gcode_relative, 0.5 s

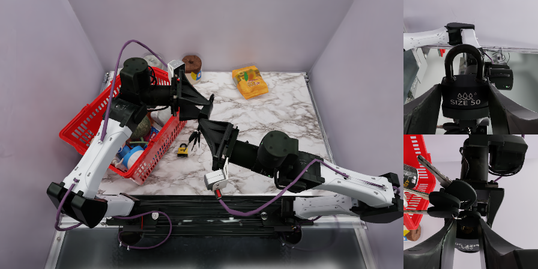R 140 32 451, 36 93 -2, 4 0 100, 25. L 212 29 446, 3 -100 -7, 1 -7 100, 53. Camera -147 38 932, 49 -1 -87, 0 -100 1

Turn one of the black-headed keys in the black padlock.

T1 G91 G1 X1.6 Y-1.3 Z-0.2 A-0.2 B0.2 C0.0 S0.0
T2 G91 G1 X0.7 Y0.0 Z0.1 A0.2 B0.2 C0.3 S11.8
